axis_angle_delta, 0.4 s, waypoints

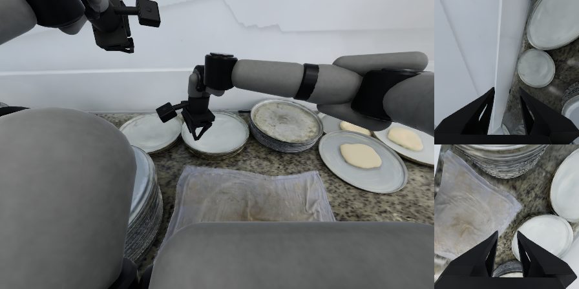R 449 133 260, -7 19 -98, 88 48 3, 35. L 559 297 491, 77 6 -64, -62 -15 -77, 46. Base. Camera 63 60 609, 70 0 -72, 0 -100 -1

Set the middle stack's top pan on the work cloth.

right position: 7.1 -9.8 -6.7; rotation: -0.73 -0.55 -0.42 10.0; gripper: 4.0
left rotation: 0.12 -0.65 -0.76 0.1; gripper: 4.5
base: 0.0 0.0 0.0
